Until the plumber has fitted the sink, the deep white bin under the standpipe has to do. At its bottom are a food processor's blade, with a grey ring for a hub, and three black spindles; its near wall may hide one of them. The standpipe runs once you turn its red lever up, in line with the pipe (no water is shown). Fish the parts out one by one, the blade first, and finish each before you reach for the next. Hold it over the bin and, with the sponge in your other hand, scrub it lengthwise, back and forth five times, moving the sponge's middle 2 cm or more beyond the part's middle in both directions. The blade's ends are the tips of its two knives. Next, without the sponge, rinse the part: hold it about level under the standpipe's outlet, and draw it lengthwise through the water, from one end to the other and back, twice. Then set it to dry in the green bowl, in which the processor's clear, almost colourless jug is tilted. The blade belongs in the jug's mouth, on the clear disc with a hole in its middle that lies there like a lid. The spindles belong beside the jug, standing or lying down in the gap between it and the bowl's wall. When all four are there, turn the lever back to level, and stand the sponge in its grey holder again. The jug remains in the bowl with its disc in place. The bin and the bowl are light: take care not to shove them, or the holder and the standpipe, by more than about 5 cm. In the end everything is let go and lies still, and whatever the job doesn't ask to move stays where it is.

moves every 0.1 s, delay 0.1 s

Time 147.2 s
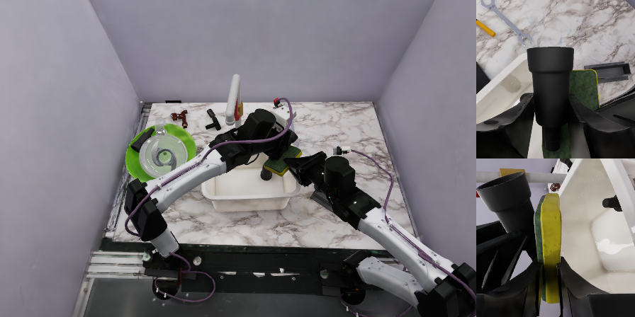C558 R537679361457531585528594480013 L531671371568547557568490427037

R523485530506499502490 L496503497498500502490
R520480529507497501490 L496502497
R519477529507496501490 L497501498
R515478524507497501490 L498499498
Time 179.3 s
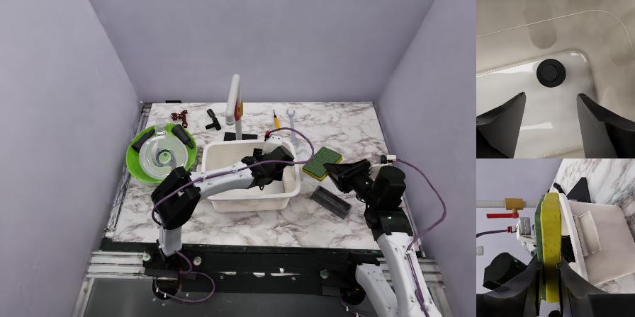C558 R567679355465527590530594483013 L522715375516566574598500478060

L504482511506500498500
L503483511506500499500
L503483511506500499500
L503483511506499499500
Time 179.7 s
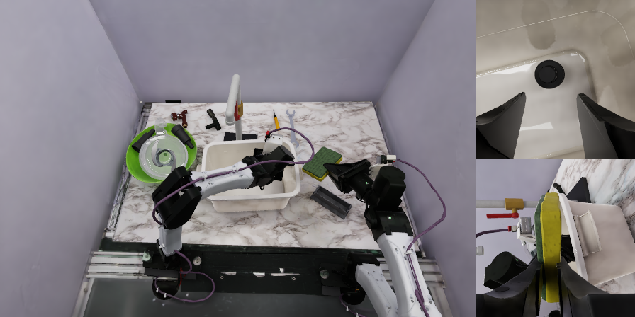C558 R567679355465527590530594483013 L522715375517566574597500478060

L502484510506499498500
L500488508504499499500
L497494505503498500500
L497496502
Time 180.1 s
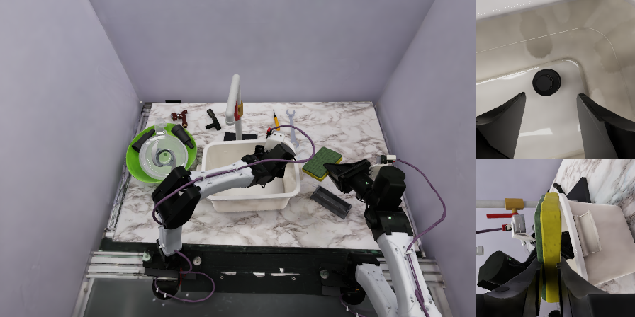C558 R567679355465527590530594483013 L524712377518563576597499477060

L498496501
L499497500
L500497499
L501498499
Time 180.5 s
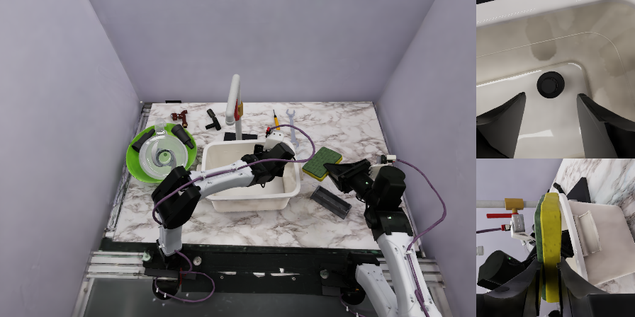C558 R567679355465527590530594483013 L523711378517562577598500479060

L501498499
L501498499
L501498498
L501499498
L501499499
L500499499
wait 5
L503509504501500498500
L505517509502500497500
L505519509503500497500
L501529508
L496537506499500503500
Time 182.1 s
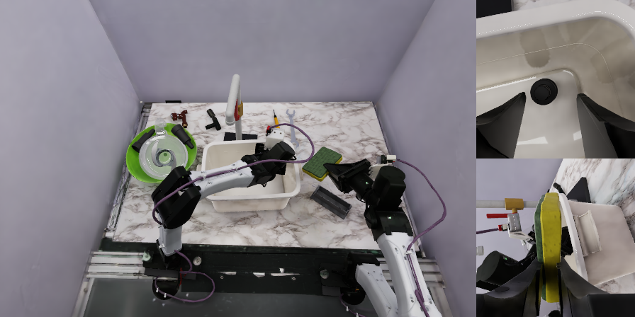C558 R567679355465527590530594483013 L526710380521557579598495478060

L494540506497500505500
L494539505497500506500
L493538503496500506500
L493537501496501506500
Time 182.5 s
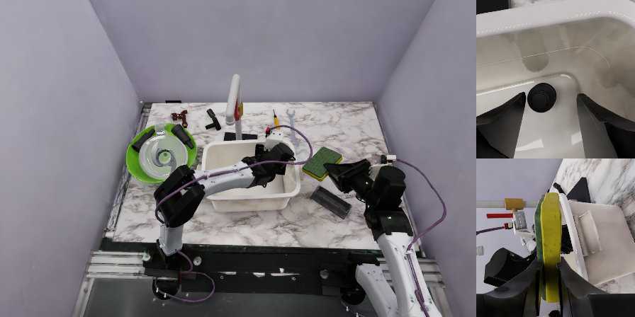C558 R567679355465527590530594483013 L526713381520557580598494479060

L492537501496501506500
L492538501496501507500
L491538500496501507500
L491537499495501507500
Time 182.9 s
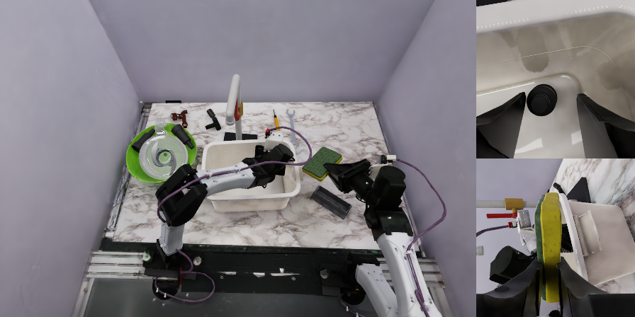C558 R567679355465527590530594483013 L526716382520557580598494480060

L491534499496501507500
L491531499496501507500
L492530499496501507500
L491529498496501507500
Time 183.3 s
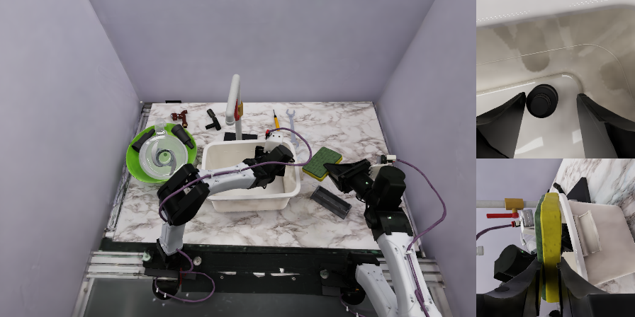C558 R567679355465527590530594483013 L526717382519557580598495480060

L491529498496501507500
L491529498496501506500
L492526498496501506500
L495518499497501504500
L500505500
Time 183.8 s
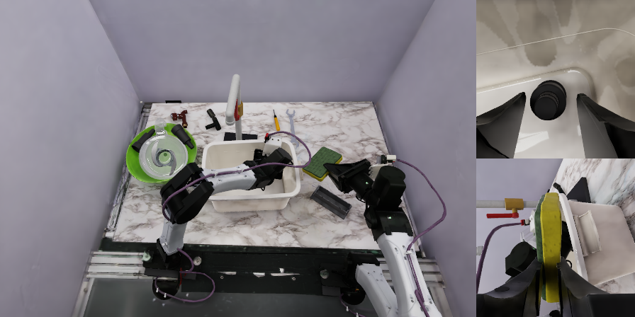C558 R567679355465527590530594483013 L523725382516561578598500480060

L501498499
L501497500
L501497500
L501497500
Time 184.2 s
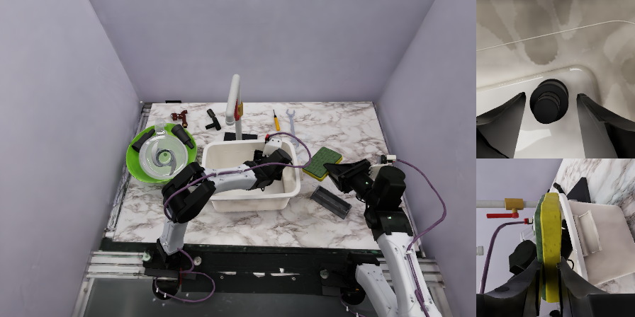C558 R567679355465527590530594483013 L523725382516562577598501479060

L501497500
L500497500
L500497500
L500497500
L500497500
L500497500
L500497500
L500497500
L500497500
L500498500
L500498500
L500498500
L500498500501500499460
L501497500501500499460
R494495502505495496490 L498489496500500500460
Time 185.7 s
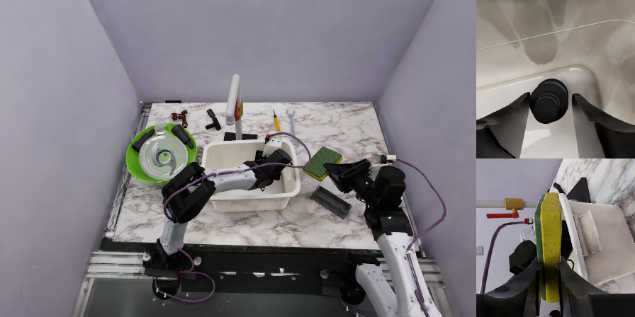C558 R567679355465527590530594483013 L523725381516561577598500479036

R487491505510489492490 L497480492498499501464
R481488508513484489490 L494468484498499497464
R477484509517481488490 L493460478499500493464
R478482507516482489490 L496461480500500491490
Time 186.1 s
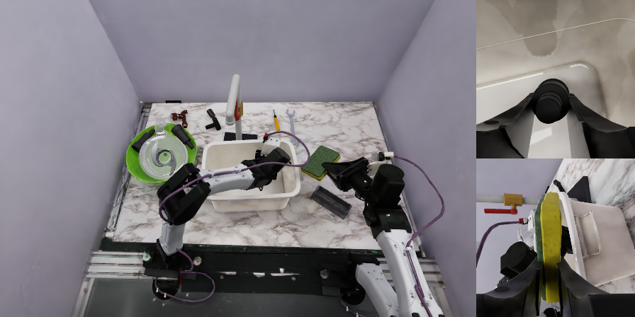C558 R564680357459526588536593489013 L521718380517561577598498480036

R478480506518483489490 L493466473499501489490
R478476505519482489490 L490477468497502490490
R478477506519482489490 L487485464495502490490
R478480507518482489490 L486482464495502489490
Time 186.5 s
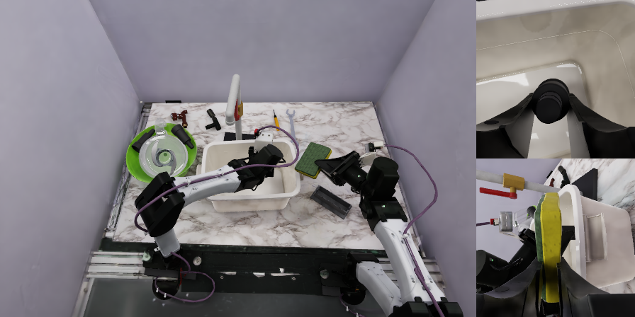C558 R559678359450522584543590502013 L518707374524557579597487480036

R477483506518482489490 L486478465496503487490
R477483505518482490490 L486480465495503487490
R476483506519482490490 L484481466495504486490
R476483506520482490490 L485481467494505486490
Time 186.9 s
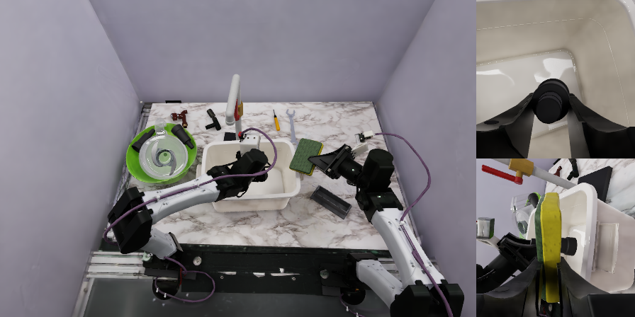C558 R553677362439518577549585519013 L510696364535552578593471478036

R477483505519483490490 L486485470494505487490
R477484505519482490490 L485481477493505487490
R476484506520481490490 L484479483493505486490
R478486505519483492490 L485483489492504489490
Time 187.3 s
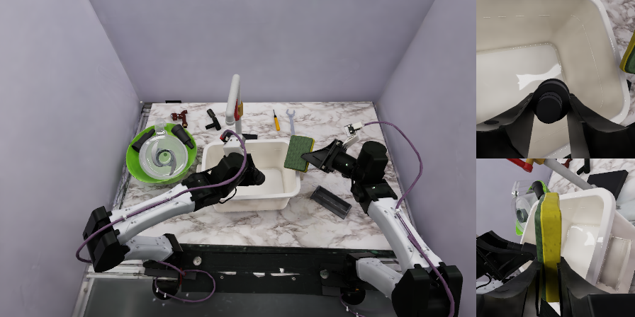C558 R548675364430515570551579533013 L505687357545547576587457475036

R477488505519482492490 L483483495493503489490
R476488504520481492490 L484482498493503489490
R478487504519483492490 L487486500493502491490
R475488504521481492490 L495491498494503494490
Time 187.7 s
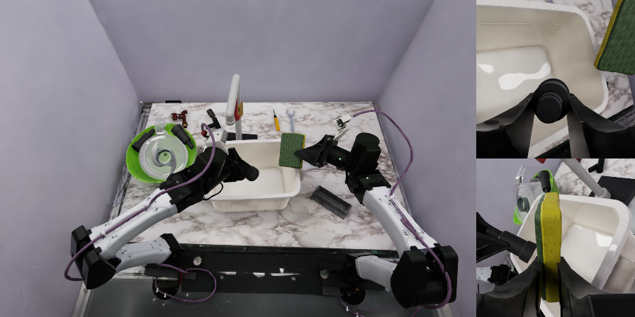C558 R542674368421513559550570552013 L496678358551542575580444477036

R473490504522480492490 L504497496495504497490
R470491506524477492490 L509500497496504499490
R468492507524476492490 L508500499497502499490
R468493505525476492490 L507499501
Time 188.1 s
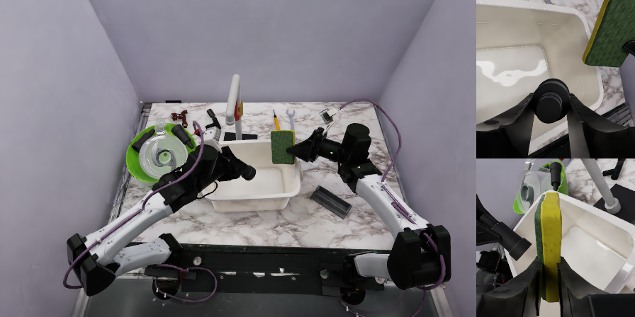C558 R535674370413511548545559567013 L496678357553542573578442477036

R468493504526476493490 L506499501
R467494502526476494490 L506499501
R467497502526476495490 L505498501
R467499501525476496490 L503497501
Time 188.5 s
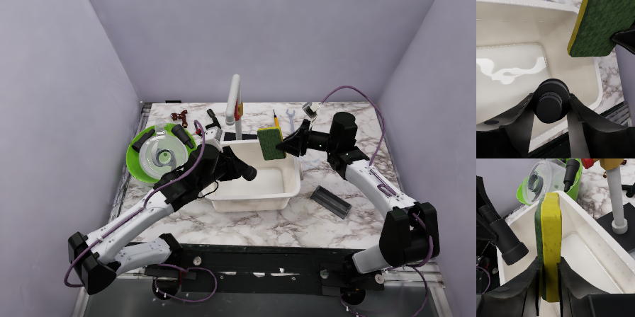C558 R526673374405509531532541585013 L497678357554543572578441478036

R467500499525475496490 L502497500
R466501497525475497490
R466502495524475498490
R476504492517482499490
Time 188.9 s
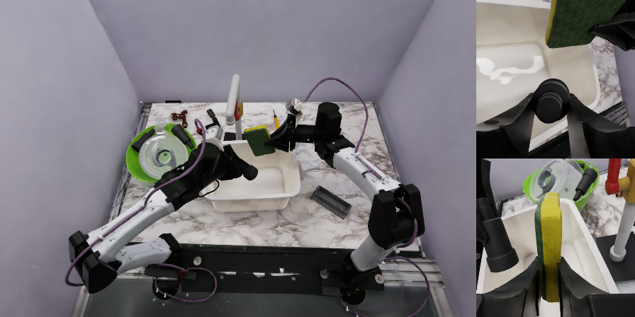C558 R516673376401507513514520597013 L497677357554543572577440478036

R478505490514484499490
R481505490511486500490
R479502492511486500490
R482503492508488500490
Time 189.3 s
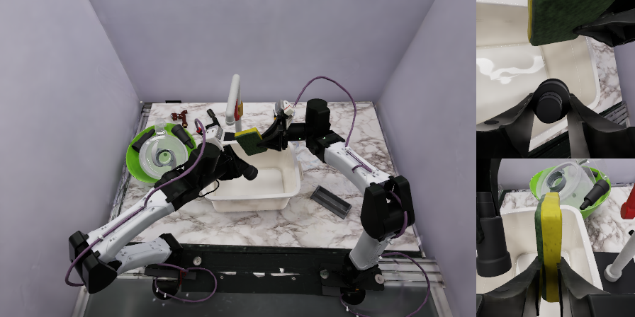C558 R510674376400507501501505600013 L497677357554543572577440478036

R487504488505490500490
R491503486503492500490
R492501485502493500490
R491502484502493500490
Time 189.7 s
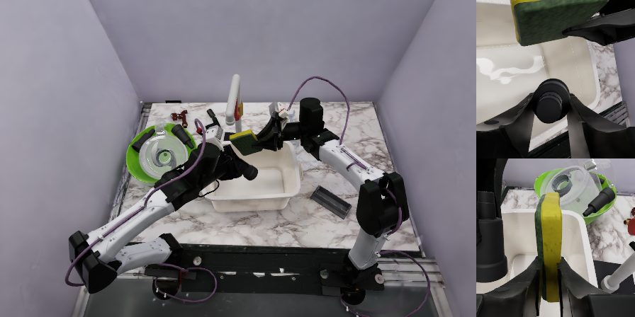C558 R507674375400507495495499600013 L497677357554543572577440478036

R491502483501493500490
R492502482501493500490
R494502484501494500490
R496502486500495500490
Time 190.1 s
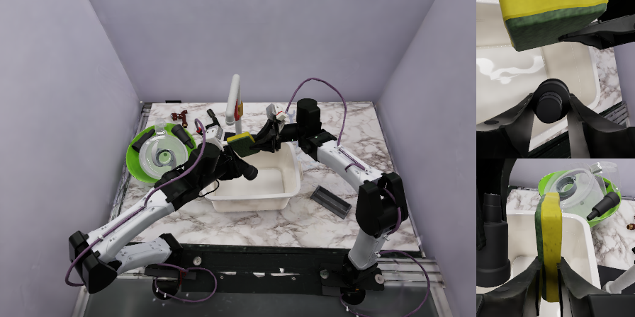C558 R504674373401507492492497600013 L497677357554543572577440478036

R498502488500495499490
R498502488499496499490
R498502488499496499490
R498501489499496500490
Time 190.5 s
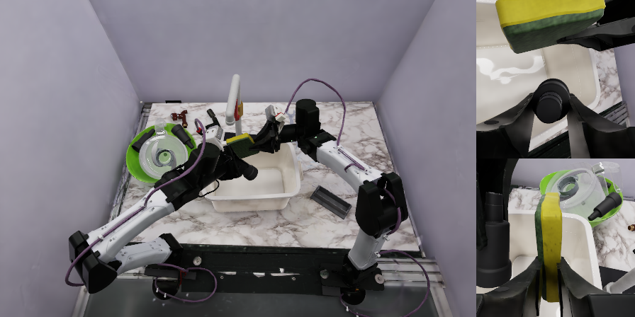C558 R504675373401507491491496599013 L497677357554543572577440478036

R499500490499496500490
R500499492
R501500495
R501499497
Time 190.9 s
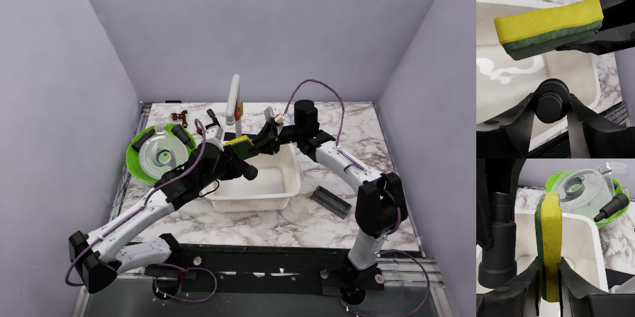C558 R503675371401507488488497599013 L497677357554543572577440478036

R500498498
R500498499
R500498499
R500498499
hold
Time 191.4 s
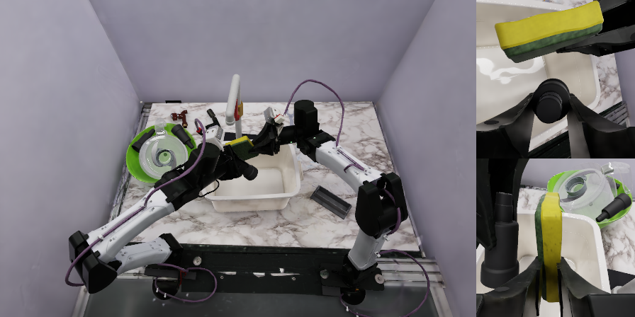C558 R503675370401507487487497599013 L497677357554543572577440478036

hold
hold
R500502501
R500502501
R500502501
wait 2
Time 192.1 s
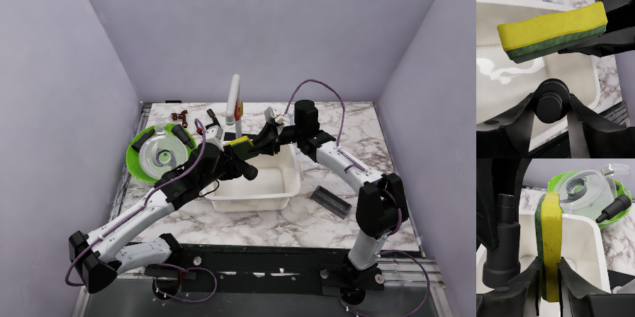C558 R504674370401507487487497599013 L497677357554543572577440478036

hold
hold
R505498491501503500490
R509495480501506501490
R504487472501506501490
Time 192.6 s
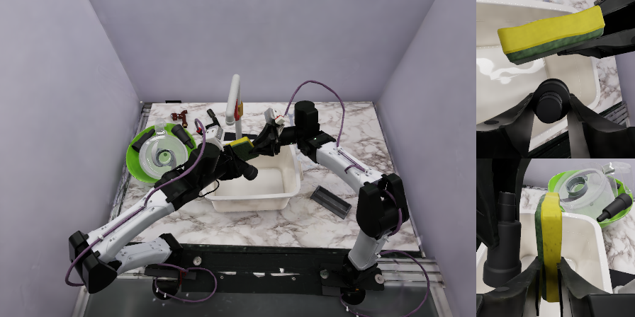C558 R504676368401508488487498599013 L497677357554543572577440478036

R494473473503504502490
R481461483504503502490
R475462487
R488483492 L498500501
